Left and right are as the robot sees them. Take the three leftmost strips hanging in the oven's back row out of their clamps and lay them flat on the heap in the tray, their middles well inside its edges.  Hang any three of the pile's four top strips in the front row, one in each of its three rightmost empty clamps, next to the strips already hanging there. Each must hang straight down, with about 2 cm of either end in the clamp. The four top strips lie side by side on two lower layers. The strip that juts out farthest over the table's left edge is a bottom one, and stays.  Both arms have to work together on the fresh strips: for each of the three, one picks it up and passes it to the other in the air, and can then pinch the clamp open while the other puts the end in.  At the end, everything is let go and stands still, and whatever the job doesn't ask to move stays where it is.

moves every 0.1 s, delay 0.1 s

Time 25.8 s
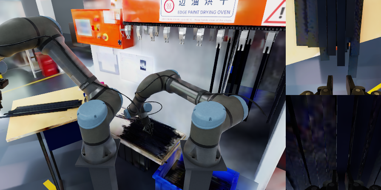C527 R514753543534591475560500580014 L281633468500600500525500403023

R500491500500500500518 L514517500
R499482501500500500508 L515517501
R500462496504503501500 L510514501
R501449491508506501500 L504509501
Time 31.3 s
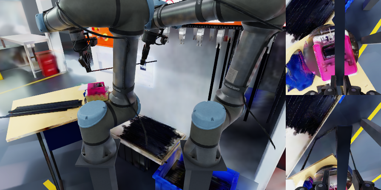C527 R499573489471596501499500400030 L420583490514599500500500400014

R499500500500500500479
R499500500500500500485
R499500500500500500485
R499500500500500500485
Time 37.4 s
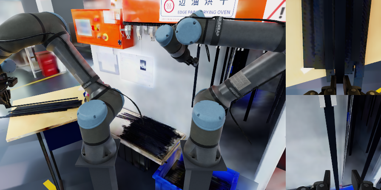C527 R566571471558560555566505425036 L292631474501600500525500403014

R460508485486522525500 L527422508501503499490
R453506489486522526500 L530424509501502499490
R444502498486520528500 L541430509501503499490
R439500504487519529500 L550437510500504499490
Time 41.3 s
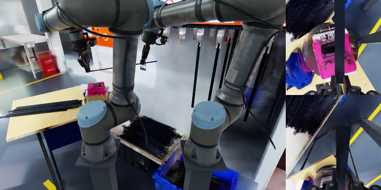C527 R499573489471596500500500400014 L419583489514599500500500400014

L500499500500500499514
L500499500500500499510
R507499500501498497490 L493494500500500500510
R514499499502497494490 L486491500
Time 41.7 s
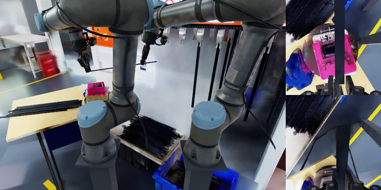C527 R499574490471596500500500400014 L419583489514599500500500400023

R534499498507492487490 L465489499
R547500496510489481490 L450491498500499500500
R558502498513485475490 L434505495500497501500
R557504500514484473490 L431519494500496502500
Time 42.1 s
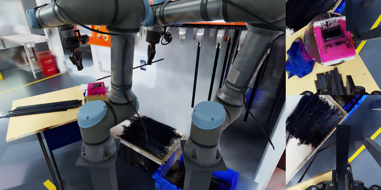C527 R512574489489599507511508401014 L405580489513599500501500400024

R551506505515483472490 L428529493500495503500
R544508508515484471490 L429529493499495503500
R540509510514484471490 L429529493499495502500
R540509510514484471490 L428528494499496502500
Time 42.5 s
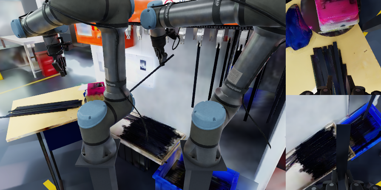C527 R530576491521594526536517408014 L379589487510600500507500400024

R540508511514483472490 L428529494500496502500
R539508512515483472490 L428528493500495503500
R537501515515483472490 L428529493500495503500
R535496518515483471490 L428528493499495503500
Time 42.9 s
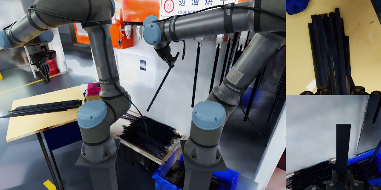C527 R544579495545575549561515422014 L353599485507600501513500401024

R530489521513485473490 L428529493499496502500
R526487521512486475490 L428529493499495502500
R518488516509490483490 L428529493500495502500
R512492510506493489490 L428529493500495503500
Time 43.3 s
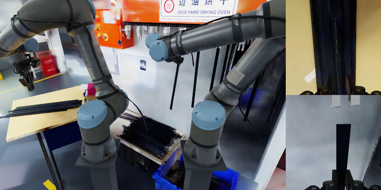C527 R555575502554549568577503437014 L327610483504600500519499402024

R505496504503497496490 L429531492500496502500
R503498502 L431534492499496502500
L440539490
L449542489
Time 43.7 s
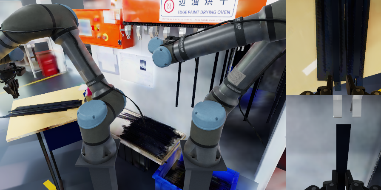C527 R557574504554542573580500440014 L301621480501600500524500403024

L465534490
L477523494
L490511497
L495505498
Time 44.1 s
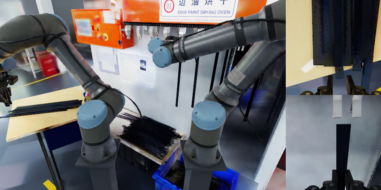C527 R557574504554542573580500440014 L289632478500600500525500403024

L499501499
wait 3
R499497498 L506507501
R498494496 L513512503
R498489497 L520517505
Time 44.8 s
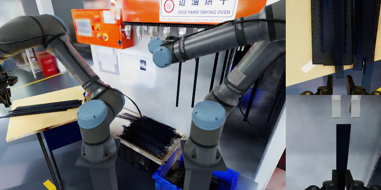C527 R557573503554542573580500440014 L289634477500600500525500403024

R498488498 L522516506500499501500
R499487500 L516513505
R499488500 L509509503
R499489500 L502506501
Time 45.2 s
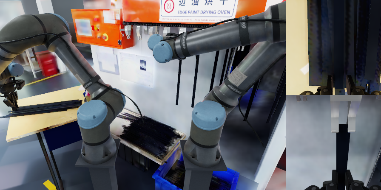C527 R557569503554542573580500440014 L296640479500600500526500403024

R500491500 L501507500
R500494500 L500505500
R499497500 L501502500
hold
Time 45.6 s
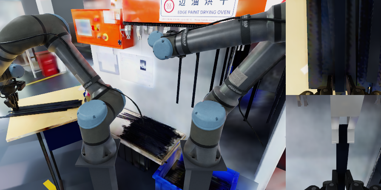C527 R557567503554542573580500440014 L296642479500600500526500403024

hold
hold
hold
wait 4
R500500500500500500521 L500500500500500500476
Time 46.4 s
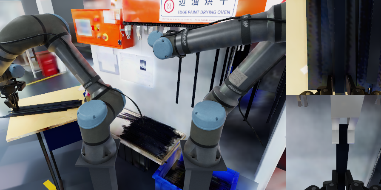C527 R557567503554542573580500440014 L297642479500600500526500403024

R500500500500500500521 L500500500500500500476
R495501494500500500521 L500500500500500500478
R491502488500500500512 L500500500501500500486
R480507472498503502500 L500492500501500500486
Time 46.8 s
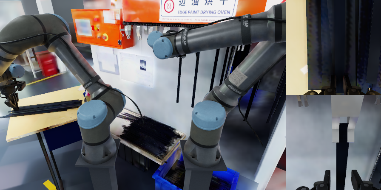C527 R556567501554542573580500440035 L297642479500600500526500403014

R474511461496505505505 L500483500500500500486
R477516463492512514500 L503469501
R487519474489518520500 L506460502500500499490
R490519483486522524500 L515444504501501499490
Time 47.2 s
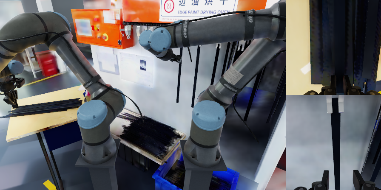C527 R548571490556553564574504433040 L297635479500600500526500403014

R486518484486521524500 L521434506501502499490
R479514486486520526500 L527426508500503499490
R473511487487520526500 L529427509500503499490
R466505491487519527500 L540433508500503499490
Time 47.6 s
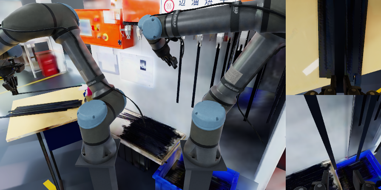C527 R542577484548579538550511414040 L306611482502600500523500403014

R462502494487518527500 L548439508500503499490
R456494500488517529500 L562454507500504498490
R452490503488516529500 L569466507501504497490
R449481508489515530500 L576482505501505497490
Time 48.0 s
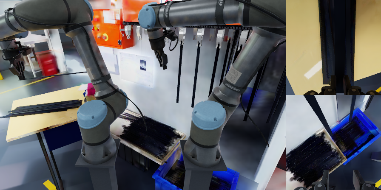C527 R527576482522596516525510404040 L324590484504600500519499402014

R449476512490514531500 L577489505501504498490
R452470516491512529500 L579495504500505498490
R456470517492510526500 L579495505500504498490
R469477513495507519500 L579496505500504497490
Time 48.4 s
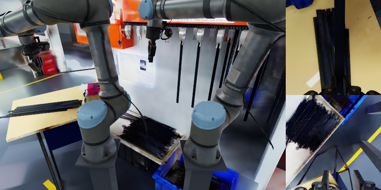C527 R509567487486599503506503400040 L353586486507600500513500401014

R480485509497505513500 L579496505500504497490
R492494504498502505500 L579497504501504497490
R497498502 L579497504501505498490
L579497504501504498490
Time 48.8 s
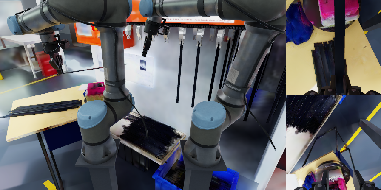C527 R501561490471596500500500400040 L382585487510599500508500400014

L579496505500505498490
L575496504500504498490
L571497504500504498490
L551498502500502498490
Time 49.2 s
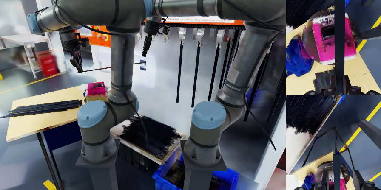C527 R501561490471596499500500400040 L411583489512599500502500400014

L535499502
L514500501
L506500500
hold
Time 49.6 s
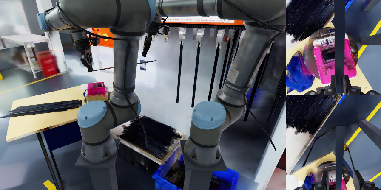C527 R501561490471596499500500400040 L422583489514599500501500400014

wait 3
R499505500
R497510500
R493521501
R491528501
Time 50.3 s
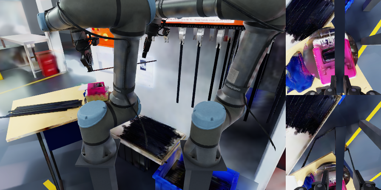C527 R501564490471596499500499400040 L422583489514599500501500400014

R492526501
R494518500
R497509500501500500460
R498505500501500500460
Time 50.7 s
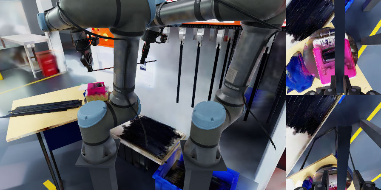C527 R498572490471596499500499400039 L422583489514599500501500400014

R500501500500500500461
R499499500500500500478
R500499500500500500485
R500499501500500500485
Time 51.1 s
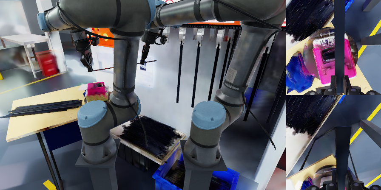C527 R498573490471596499500499400014 L422583489514599500501500400014

R500499500500500501485
R500499500
R499499500
hold
L500500500500501500514
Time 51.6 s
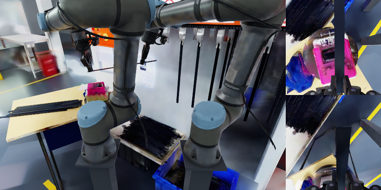C527 R498573490471596499500499400014 L422583489514599500501500400014

L500499500500501500510
L494495500500501500510
L488491500
R507500499502498497490 L469485500500499500500
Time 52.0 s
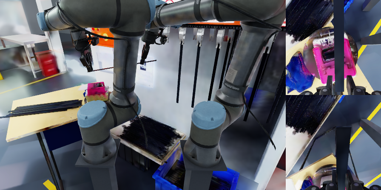C527 R498573490471596499500499400014 L421582489514599500500500400024

R515500499503497494490 L454483499500498501500
R534500498507492486490 L437489497500496502500
R548501497509489481490 L431499494499494504500
R552502501513485475490 L426505494499493504500
